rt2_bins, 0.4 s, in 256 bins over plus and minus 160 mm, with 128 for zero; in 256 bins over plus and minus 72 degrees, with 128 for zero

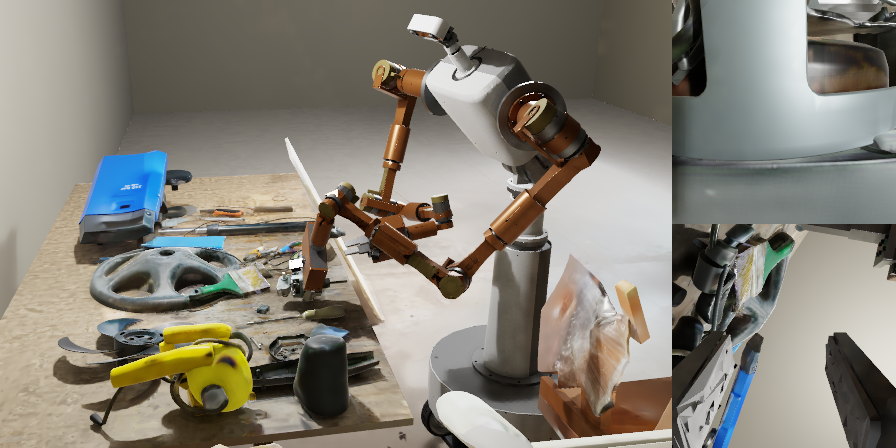R 326 -38 112, 98 -11 -15, 19 54 82, 33. L 478 42 65, 5 -48 -87, -24 -86 46, 76. Camera 991 1677 854, -32 -88 -34, -94 34 0

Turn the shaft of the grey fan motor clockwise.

0 122 162 100 107 123 143 158 111 137 124 128 128 158 149
